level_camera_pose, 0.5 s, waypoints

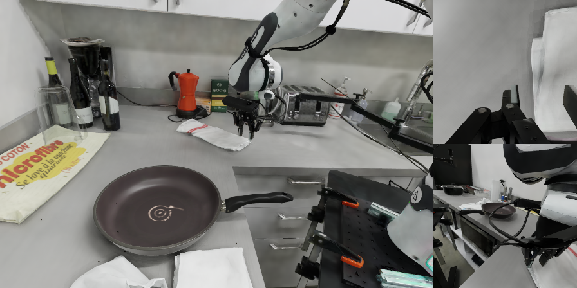R 155 410 899, 3 100 1, -77 2 64, 47. Camera 470, 4 45 89, 100 -8 0
R539603475503600501423502564047

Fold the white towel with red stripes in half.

R538612477500600500422500563047
